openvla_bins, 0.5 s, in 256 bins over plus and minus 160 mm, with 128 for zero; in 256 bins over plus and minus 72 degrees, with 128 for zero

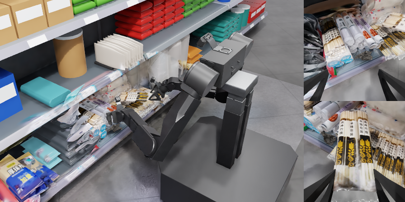R -5 -32 2068, -77 45 46, 12 -60 79, 68. L -206 87 1843, -47 9 88, 85 -22 48, 96. Base. Camera 1325, 0 -83 -56

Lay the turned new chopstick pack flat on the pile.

101 132 151 125 167 158 67 81 127 148 133 103 99 246 128 128 128
